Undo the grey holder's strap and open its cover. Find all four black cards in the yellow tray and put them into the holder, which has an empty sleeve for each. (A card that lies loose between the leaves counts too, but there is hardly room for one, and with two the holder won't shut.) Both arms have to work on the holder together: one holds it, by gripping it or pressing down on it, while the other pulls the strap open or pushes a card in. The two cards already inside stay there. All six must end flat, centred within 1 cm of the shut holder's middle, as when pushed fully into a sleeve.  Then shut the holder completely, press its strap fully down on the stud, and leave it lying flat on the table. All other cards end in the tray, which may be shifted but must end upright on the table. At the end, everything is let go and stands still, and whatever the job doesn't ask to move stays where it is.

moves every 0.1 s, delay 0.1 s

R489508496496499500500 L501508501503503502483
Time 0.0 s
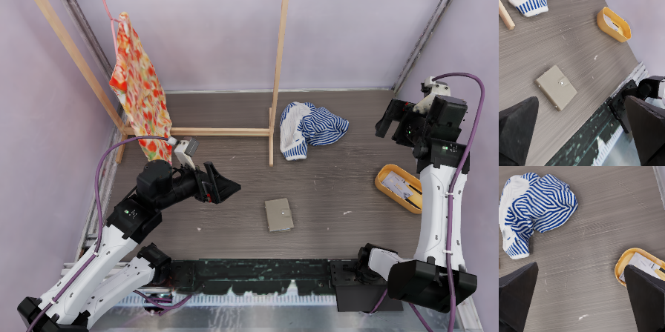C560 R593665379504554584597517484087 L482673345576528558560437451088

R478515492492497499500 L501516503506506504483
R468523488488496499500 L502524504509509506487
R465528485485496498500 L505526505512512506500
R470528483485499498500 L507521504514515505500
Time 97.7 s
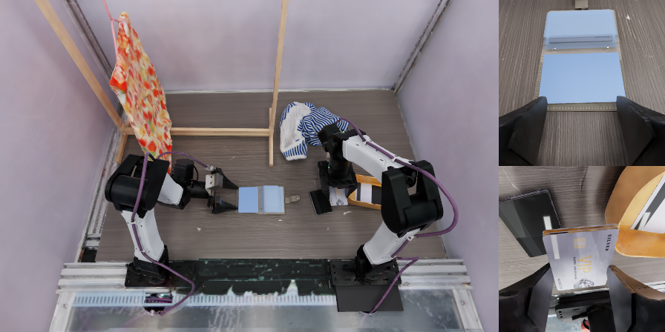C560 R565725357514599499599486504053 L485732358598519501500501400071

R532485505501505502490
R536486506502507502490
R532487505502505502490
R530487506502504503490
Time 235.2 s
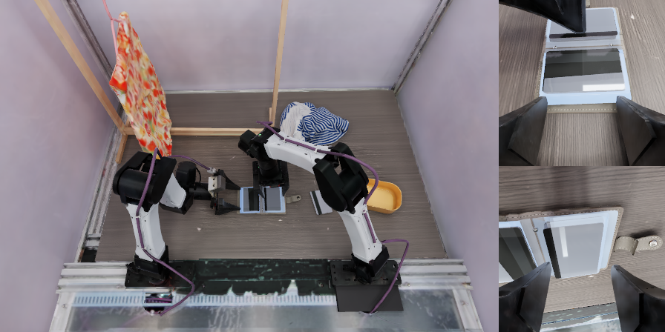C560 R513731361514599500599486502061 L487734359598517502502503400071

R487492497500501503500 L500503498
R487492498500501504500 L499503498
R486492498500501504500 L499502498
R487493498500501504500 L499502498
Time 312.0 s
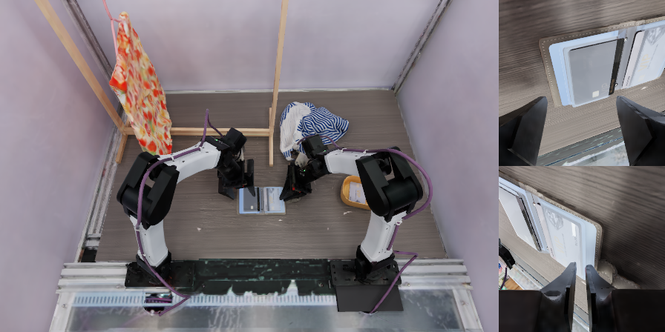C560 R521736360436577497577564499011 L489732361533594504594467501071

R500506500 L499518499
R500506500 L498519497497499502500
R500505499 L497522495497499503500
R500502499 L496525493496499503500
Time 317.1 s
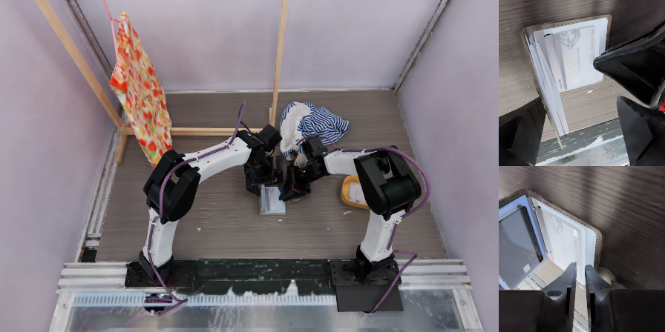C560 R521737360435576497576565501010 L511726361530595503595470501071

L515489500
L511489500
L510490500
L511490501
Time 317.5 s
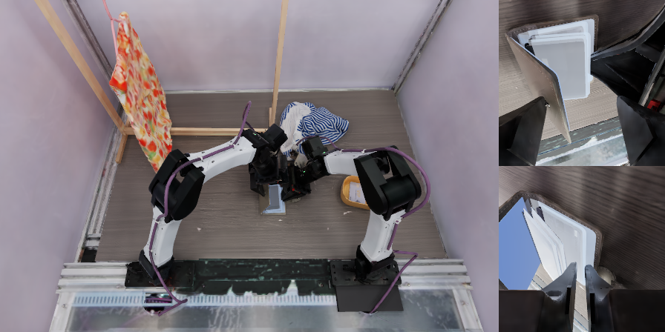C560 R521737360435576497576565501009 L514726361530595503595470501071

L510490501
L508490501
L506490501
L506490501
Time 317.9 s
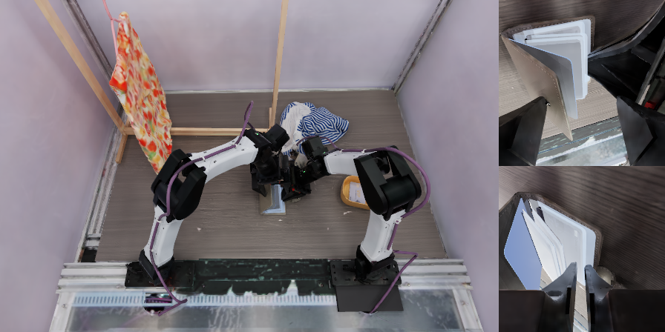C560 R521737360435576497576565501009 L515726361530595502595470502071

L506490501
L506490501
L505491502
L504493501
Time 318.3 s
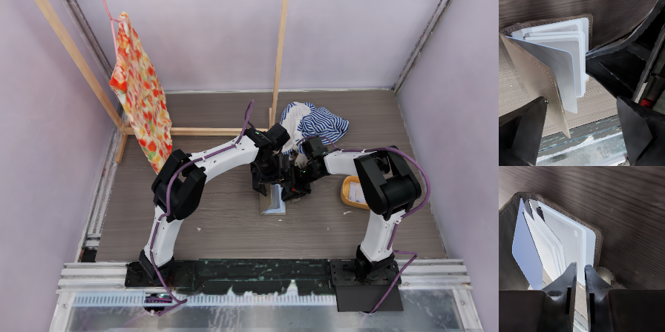C560 R521737360435576497576565501009 L516725361530595502595470502071

L504496501
L502499500
L502499500
hold
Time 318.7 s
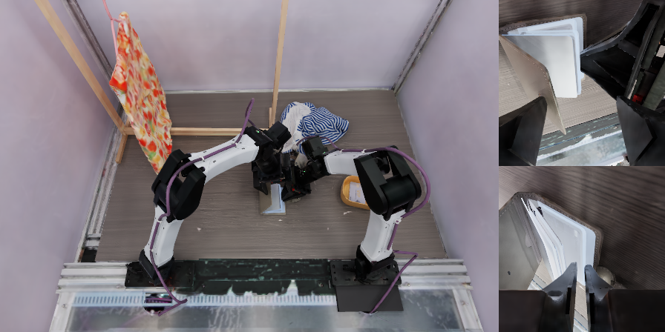C560 R521737360435576497576565501009 L517723361531595503595469502071

hold
hold
L501499501500500494500
L501498502500500490500
L501497504500500483500
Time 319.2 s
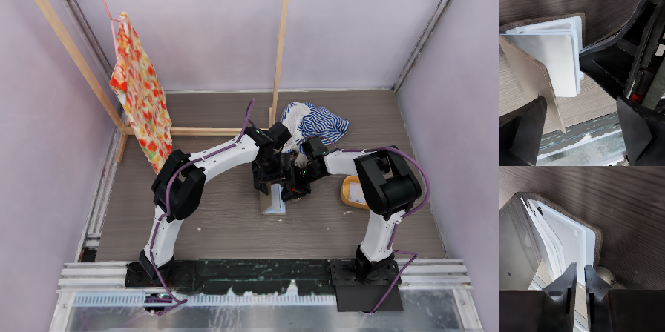C560 R521737360435576497576565501008 L517723361532595502595468502071

L501494506501500477500
L502491510503500474492
L503489513504501472492
L506486516506501475493
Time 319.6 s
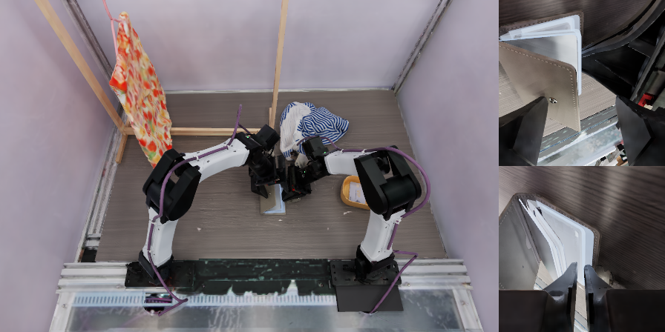C560 R521737360435576497576565501008 L516726360546589498589454505066

L507487518507501477500
L506489518508501483460
L504491517509501488460
L502493517509501491460
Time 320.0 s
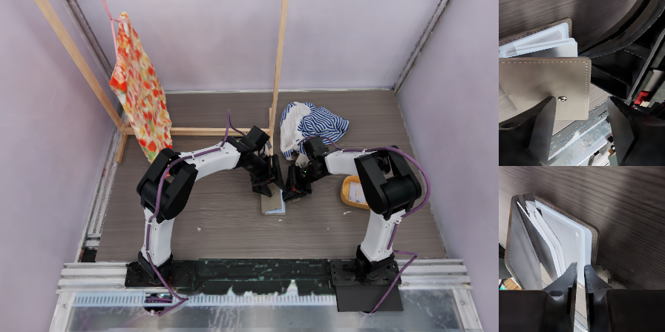C560 R522737360435576497576565500008 L517727361559581497581441506053

L498497514507501494475
L494503511505501496480
L491508510504500498493
L490512510503500499500
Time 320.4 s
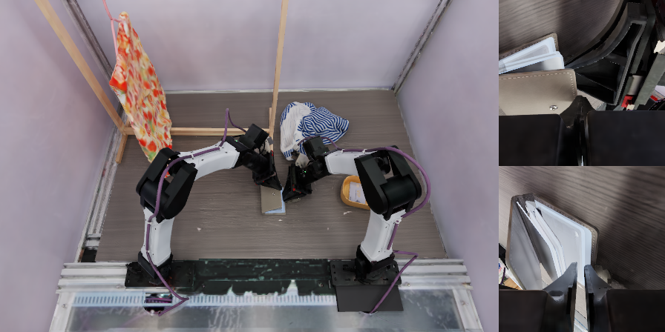C560 R522737360435576497576565500008 L520725365564577501576436503000

L489515509
L491516508
L491517507
L491517507
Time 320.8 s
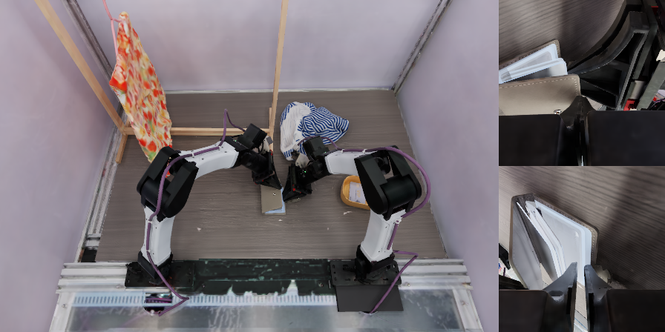C560 R522737360435576497576565500008 L520726366566575501575434502000

R498499501 L491517507
R498500501 L490516507502499502500
R498500501 L489516506502499503500
R498500501 L489515506502499503500
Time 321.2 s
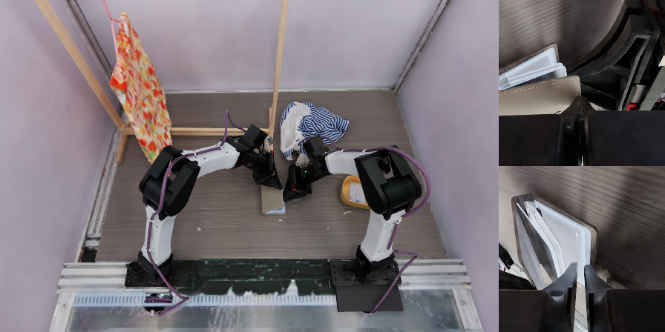C560 R522737360435576497576565500008 L521727366567574500574433502000

R498499501 L488514506503499504500
R500497501 L488514506503499504500
R501495501 L487514506503498504500
R506490502 L488513506502498504500
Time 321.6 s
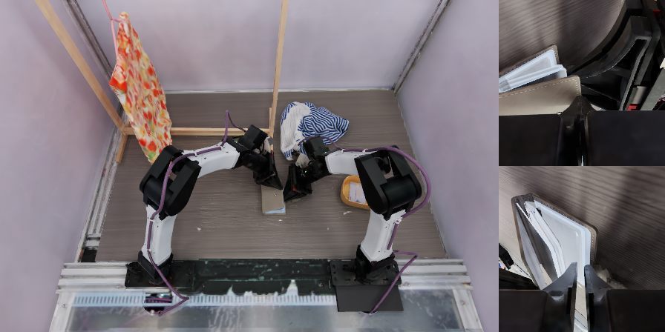C560 R522737360435576497576565500008 L521727366568573500573432501000

R511486502 L488512505501498504500
R520481502501499497492 L487511504501498505500
R528477502502499493492 L490508502499498504500
R532475503502499491500 L502502496
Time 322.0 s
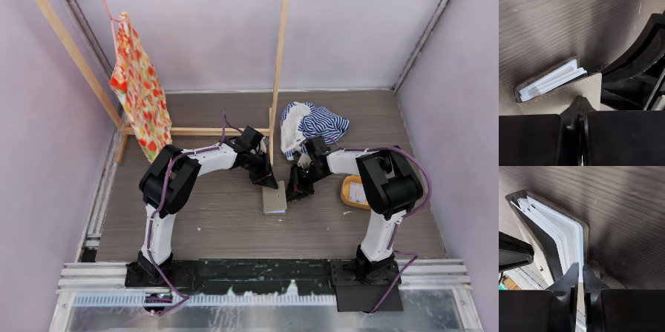C560 R524737360436577496577564500005 L517731369565576504576435501000

R530473506504499490500 L510497494500503497500
R524473508505499492500 L512497494500503496500
R519476509505499494500 L512499494500503496500
R515479509506499496500 L513500494500503496500
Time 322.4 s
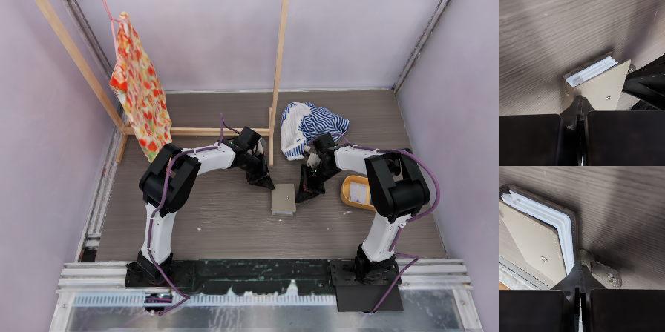C560 R534736358447585494585553498000 L514734370562578504578438503000

R513480511506499497500 L513500495500503496500
R511481511506499497500 L514498495501503495500
R509481512506500498500 L514497495501502495500
R509484512506500499500 L514498495501502495500
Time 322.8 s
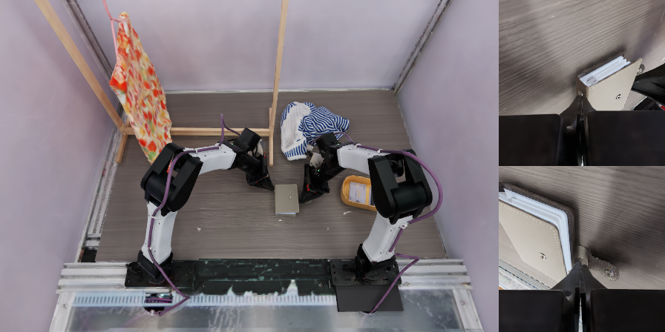C560 R537736358450587493587550499000 L514736370562578503578438504000

R507485513506500500500 L514498496501502495500
R507486513507500501500 L515499497501502495500
R505486513507500501500 L514498497501502495500
R504486513506500501500 L514496496501502495500
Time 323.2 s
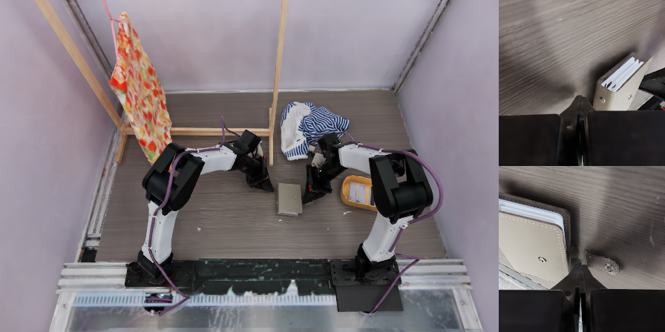C560 R540736358453588493588547499000 L514738369562579503579438504000

R503486512506501501500 L514493496501502495500
R502486512506501501500 L515491497501502494500
R502486512506501501500 L515491497501502494500
R502486512506501501500 L515491496501502495500
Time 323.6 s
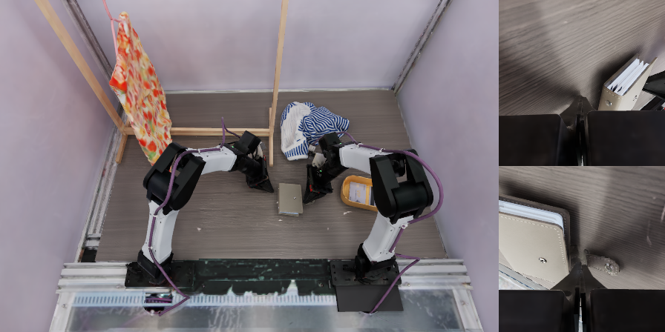C560 R540736358453588493588547500000 L514739369562579504579438503000

R502486511505501501500 L513492496500502495500
R499487510505500502500 L510493496499502496500
R496490507504500503500 L506494499499501497500
R493493504502499503500 L503495501
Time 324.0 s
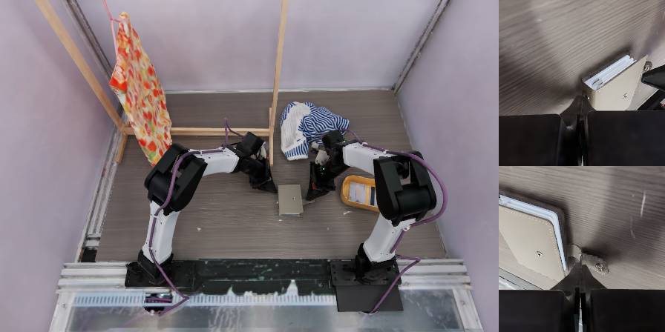C560 R543734360455589497589545500000 L517738368564577503577436500000

R493496501500499503500 L502496501
R494497500500499503500 L501497502
R495498499 L501497502
R496500497 L501497502
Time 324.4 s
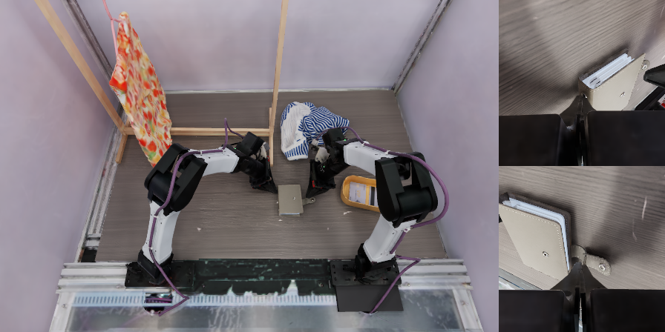C560 R542733361455589499589545502000 L517738368564576503576435501000

R496500498 L501497502
R498500498 L501497502
R499501498 L500498502
hold
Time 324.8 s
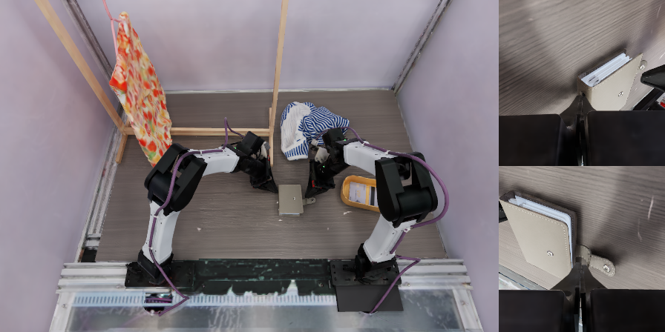C560 R541733361453588499588547502000 L518737368565576503576435501000

hold
R500502499
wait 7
R504500498499501500500 L498498499
R507498497499502500500 L497496499500501500500
R513496496499503500500 L497490499
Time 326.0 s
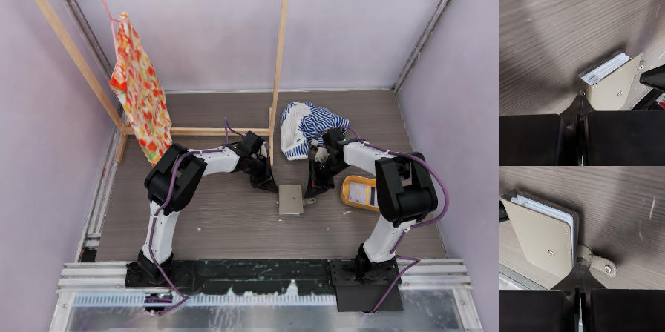C560 R541733361453588498588547502000 L518737368565576502576435501000

R518495494499503500500 L497485499500503500500
R525494495500503500500 L501479499501503499500
R528493495 L505474499502503499500
R527496494 L512475499502502498500
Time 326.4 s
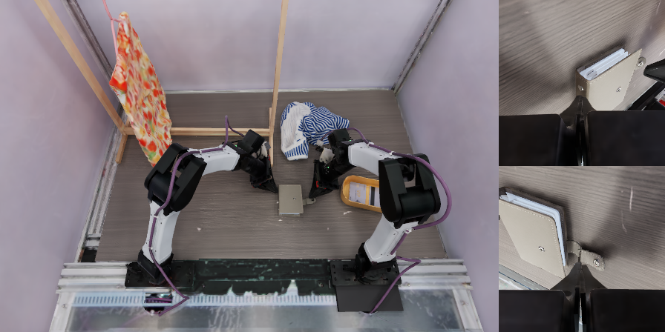C560 R546732361453588500588547498000 L518736368564577500577436502000

R525499493 L517475499503502498500
R520502492 L526478498503502498500
R516503493 L532483495502502499500
R510502494 L530492493
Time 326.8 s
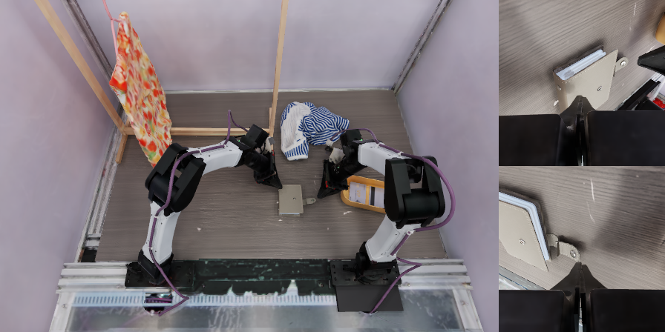C560 R552733361453588501588547498000 L521731369565576501576435500000

R507500494 L525504494
R504500494 L515516495498498503500
R503500493 L509521497498498504500
R503500494 L505520499500498503500
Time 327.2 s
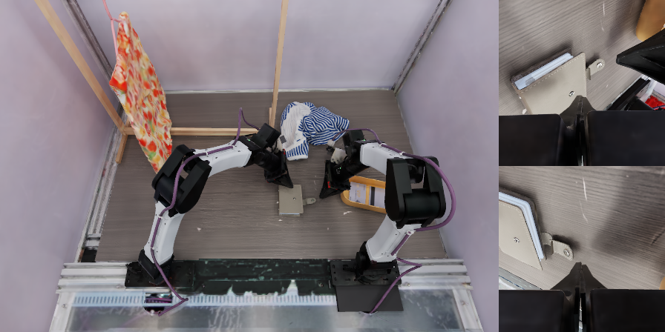C560 R554733361453588501588547500000 L530728368567574499574433498000

R503500494 L505516500
R503500495 L506512501
R502500496 L506512500
R501500497 L505515499
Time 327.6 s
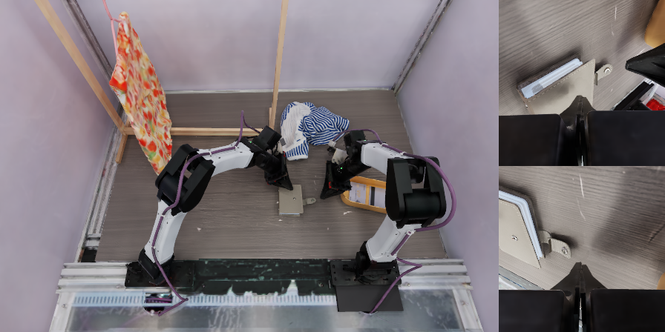C560 R554733360453588501588547500000 L530731368566575499575434500000

L504517499
L503518498
L502519497
L501517497
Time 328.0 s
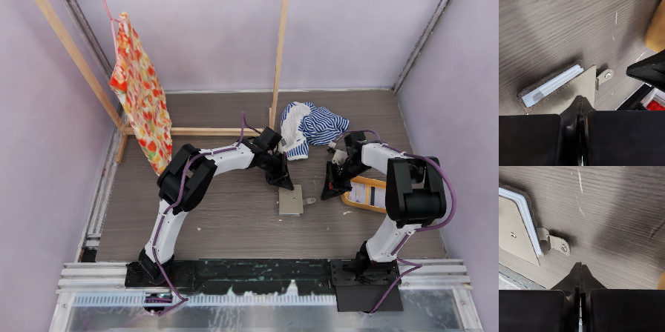C560 R555733359452588500588548499000 L531733369567575500575434499000

L501516496
L501514496
L500513495
L500513495
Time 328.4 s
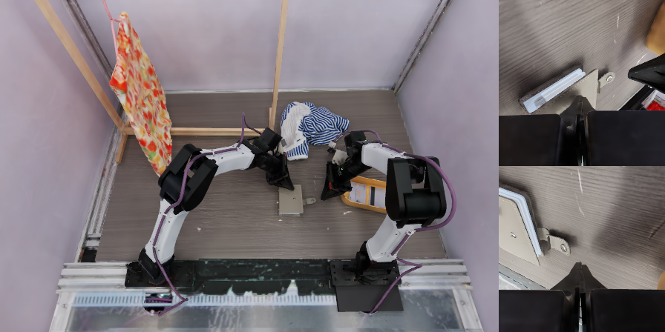C560 R555733359452588500588548499000 L531734369567574500574433499000

L500513495
L500511496
L500508497
L500508497
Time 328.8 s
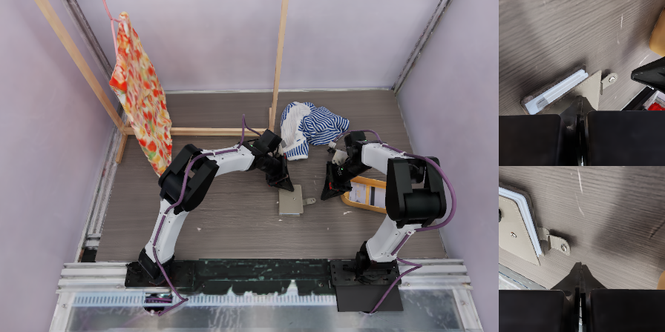C560 R555733359452588500588548499000 L531735368567575501575433499000

L500507497
L499507497
L499507497
L498507497
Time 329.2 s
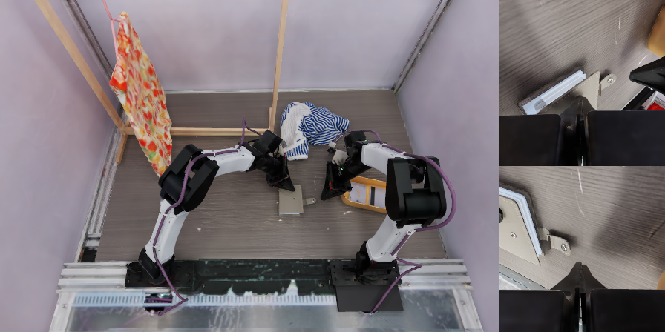C560 R555733359452588500588548499000 L532735368567574501574433499000

L498507497
L498507497
L498507497
L498507497
L498507497
R499505500500501499500 L498507497
R498509500 L498507497
R498514500 L498507497
R497517502500502499500 L497507497
R498515504 L498506497
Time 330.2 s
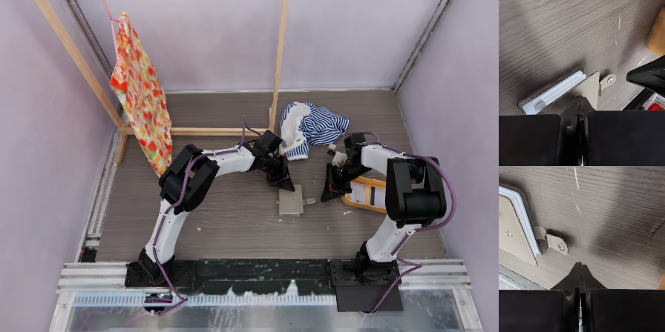C560 R555735358452588499588548499000 L532735368567574501574433499000

R498512504 L498506497
R499507505 L497507497
R499505505 L498506497
R494505504 L498506497
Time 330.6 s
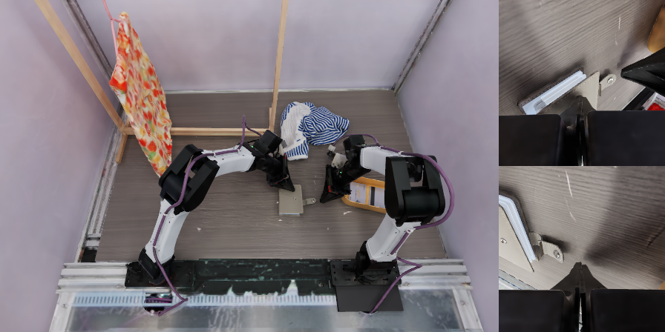C560 R554737358452588499588548498000 L532735368567574501574433499000

R490505504 L497507497
R487505503 L498506497
R485504503 L498506497
R490504502 L498507497
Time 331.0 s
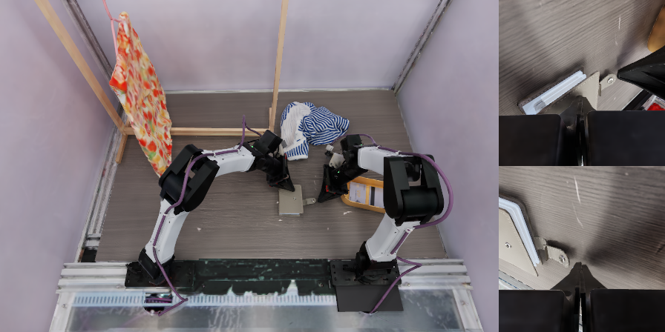C560 R553737359452588500588548498000 L532735368567574501574433499000

R494504502 L497506497
R498504502 L498506497
R498504502 L498506497
R498504502 L498507497
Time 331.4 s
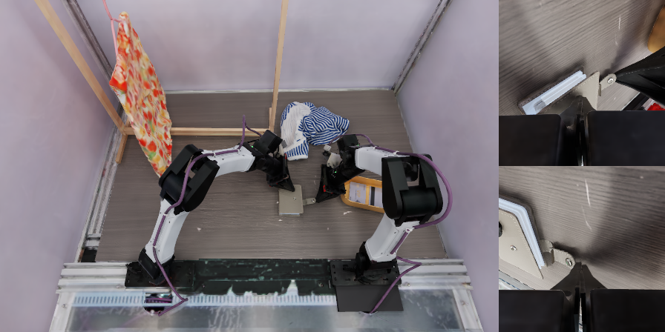C560 R551737359452588500588548497000 L532735368567574501574433499000

R498504502 L498506497
R497501502 L498507497
R497497502 L497506497
R495493501 L497506497
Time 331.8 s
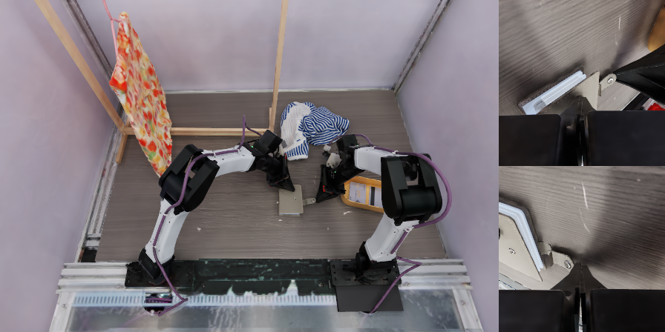C560 R551738359453588500588547496000 L532735368567574501574433499000

R494489501 L498506497
R492485501 L497506497
R490481502 L497506497
R490481502501500503500 L497506497
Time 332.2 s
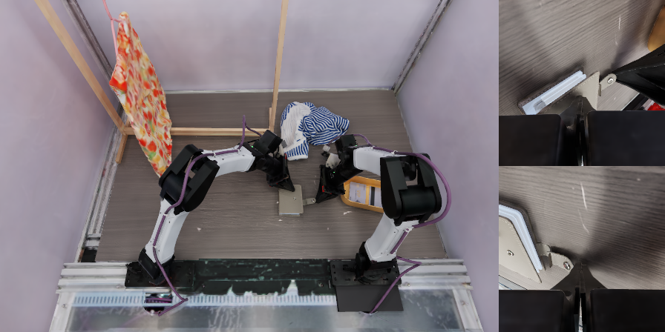C560 R551738359455589500589545496000 L532735368567574501574433499000

R490481503502500504500 L498506497
R486478503502500505500 L498506497
R481476503501500505500 L497506497
R476473502501500505500 L498506497
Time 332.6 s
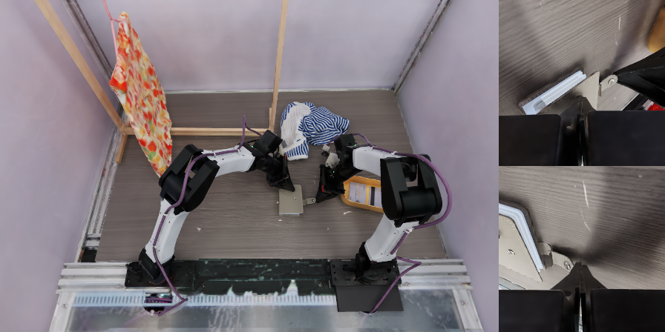C560 R550737359457590500590543496000 L532735368567574501574433499000

R472471503501500506500 L497506497
R467471503501500508500 L497506497
R464471506502499509500 L497506497
R468474508503500510500 L497506497
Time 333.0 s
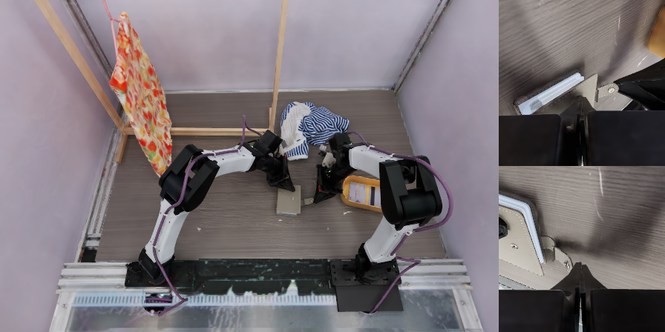C560 R549735357461592498592539496000 L532735368567574501574433498000

R472478510503500509500 L497506497
R480482510503502506500 L497507497
R483484510504501504500 L497507497
R486486511504501504500 L497506497
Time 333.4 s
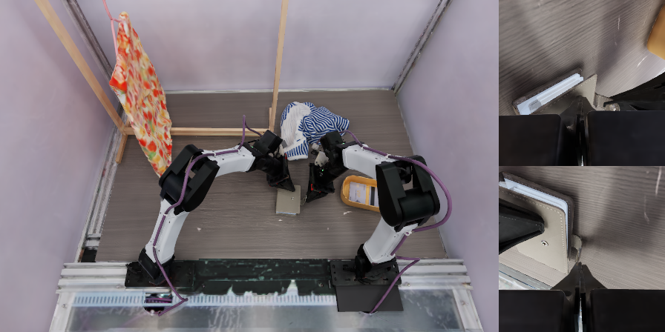C560 R541733357456590497590544496000 L532735368567574501574433498000

R487488511504500503500 L497507497499500503500
R488489511504501503500 L497507497499500503500
R487490511504500503500 L497507497
R486492511504500503500 L497507497499500503500
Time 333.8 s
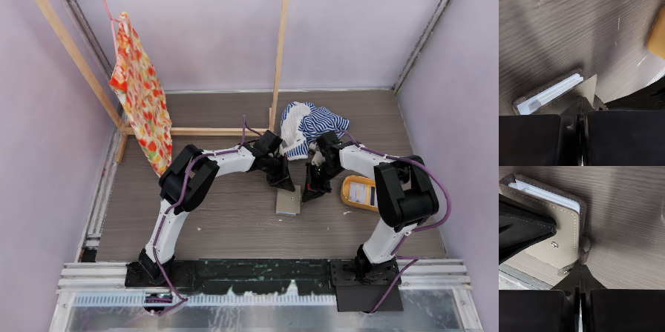C560 R538732357455589497589545495000 L532735368567574501574433498000

R488492511504500503500 L497506497
R489492511504500503500 L497506497
R490492511504500503500 L497506497
R491492511504500503500 L497507497
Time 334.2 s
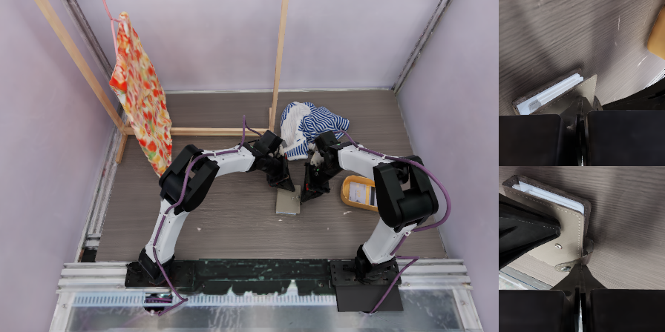C560 R537732357456590497590544495000 L532735368567574502574433498000

R491492511504499503500 L497506497
R491492511504499503500 L497506497
R491492511504499504500 L497506497
R493493510504500503500 L497506497
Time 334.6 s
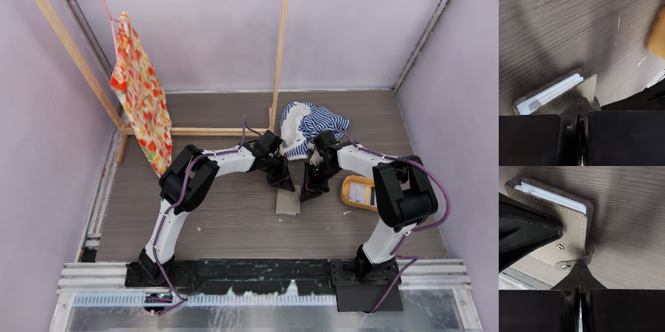C560 R537732357456590497590544495000 L532735368567574502574433498000

R496495508503500503500 L497506497
R498497505 L497506497
R500499503 L497506497
L497506497
